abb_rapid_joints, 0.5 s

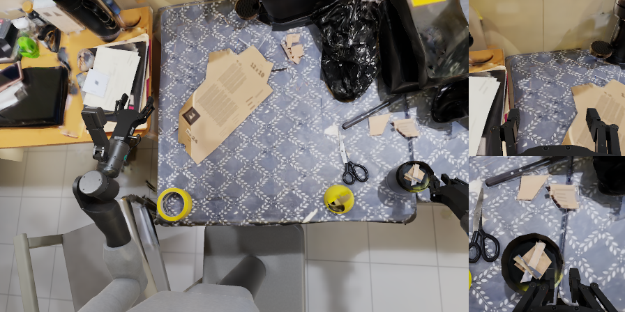R joints -34 55 51 -102 26 57 49, 367 -539 157, 64 10 -76, 16 -99 0, 16. L joints -10 9 -3 -117 -8 51 -10, 569 231 244, 95 -15 -26, -15 -99 1, 72. Camera 288 -198 956, 16 20 -97, 3 -98 -20
T_ROB_R: MoveAbsJ [-33.9,54.5,51.3,-101.7,26.1,56.6,48.7], vmax, fine, tool0;
T_ROB_R: g_MoveTo 16.3;
T_ROB_L: MoveAbsJ [-10.4,8.7,-3.0,-116.8,-7.8,51.4,-9.9], vmax, fine, tool0;
T_ROB_L: g_MoveTo 72.4;

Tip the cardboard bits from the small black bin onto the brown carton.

T_ROB_R: MoveAbsJ [-30.3,56.3,43.5,-97.7,29.5,53.6,43.4], vmax, fine, tool0;
T_ROB_R: g_MoveTo 0.0;
